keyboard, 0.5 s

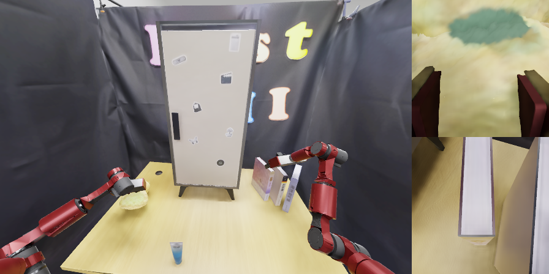R 397 477 670, -16 74 65, 97 0 24, 92. L -414 630 610, -14 86 49, 97 1 26, 29. Base. Camera 755, 0 41 91, 100 -1 0

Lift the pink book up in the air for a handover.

L> d53 r14 s45 k3 e27 x29
